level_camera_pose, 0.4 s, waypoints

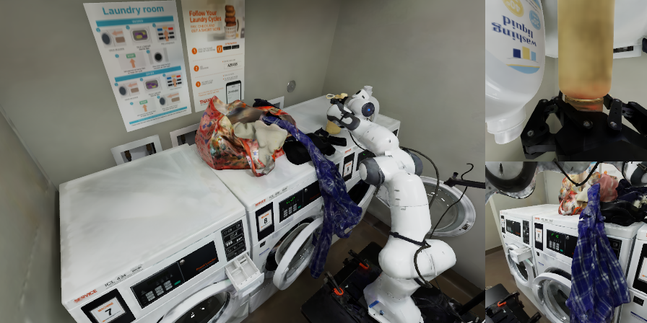R 602 529 1360, -2 23 97, -100 -1 -2, 81. Camera 752, 0 60 80, 100 0 0
R650632590498523597400499498081

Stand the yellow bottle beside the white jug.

R649630589497521598400498497087
